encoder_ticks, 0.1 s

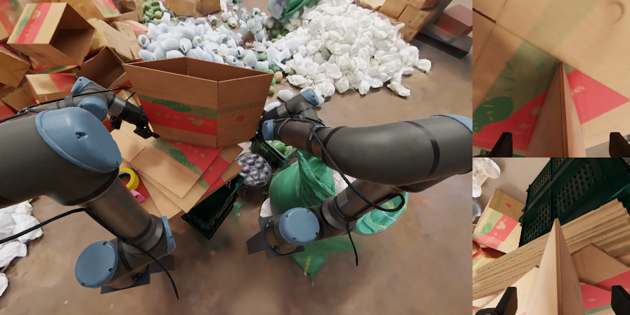R joints -88 -97 -129 -36 131 101, 451 -249 816, 7 64 -76, -99 11 0, 87. L joints -73 -104 -110 -76 53 -60, 519 158 818, -7 -64 -76, 99 -10 0, 88. Camera -62 -18 1569, 45 -17 -87, -18 -98 9
1047,942,584,1641,3536,3203,87,1215,860,799,1185,2649,1364,88

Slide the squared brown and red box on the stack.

1055,953,589,1626,3536,3205,87,1210,868,800,1183,2645,1353,88
